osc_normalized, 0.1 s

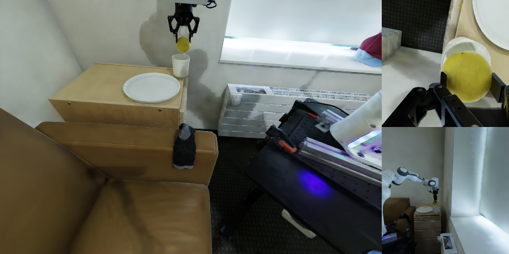R 740 62 211, -1 1 -100, 57 82 1, 59. Camera 155 574 423, 48 -50 -72, -68 -73 6

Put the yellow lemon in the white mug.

[0.000, 0.000, 0.000, 0.000, 0.000, 0.000, 0.57]
